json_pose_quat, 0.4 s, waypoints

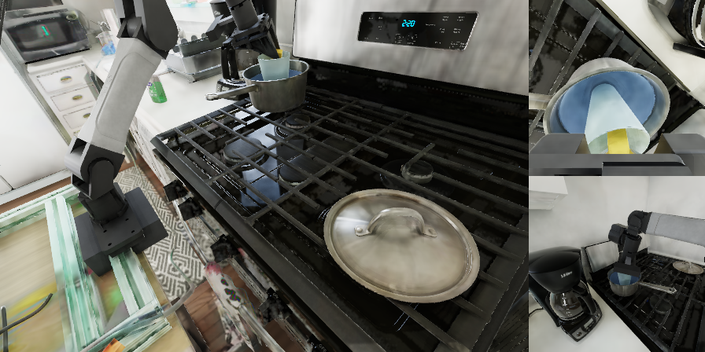R 532 88 179, 32 -4 -95, 76 61 23, 26. Camera 54 -497 352, 43 66 -62, 78 -62 -12
{"arm": {"position": [0.532, 0.088, 0.179], "rotation": [0.153, 0.440, 0.883, 0.054], "gripper": 0.026}}

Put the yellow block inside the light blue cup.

{"arm": {"position": [0.535, 0.088, 0.164], "rotation": [0.144, 0.439, 0.886, 0.040], "gripper": 0.000}}
